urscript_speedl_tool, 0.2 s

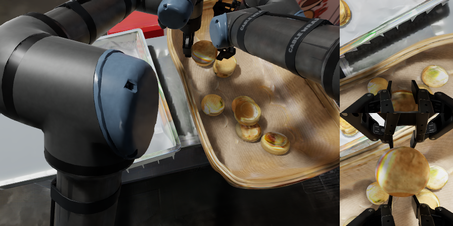R 172 659 569, -27 96 3, 15 1 99, 38. L 62 664 588, 5 100 -1, 16 1 99, 39. Camera 894, -1 89 45, 100 1 0

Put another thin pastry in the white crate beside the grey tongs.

speedl(in_tool([0.059, -0.008, 0.008, -0.02, 0.00, 0.09]), a=5) # right
rq_move(144) # right
speedl(in_tool([0.058, 0.004, -0.012, 0.01, 0.00, 0.09]), a=5) # left
rq_move(143) # left
